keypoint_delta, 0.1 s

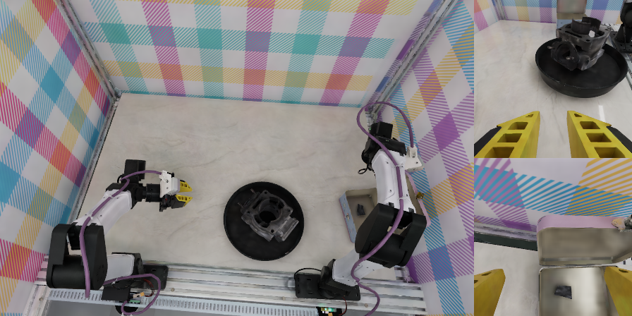R 509 820 378, 67 74 -4, 9 -13 -99, 92. L -145 868 341, 93 35 11, 12 -1 -99, 24. Camera 1000, 1 88 48, 100 -1 0

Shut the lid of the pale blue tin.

R501494512490496526493520516 L500500500501500495500500504
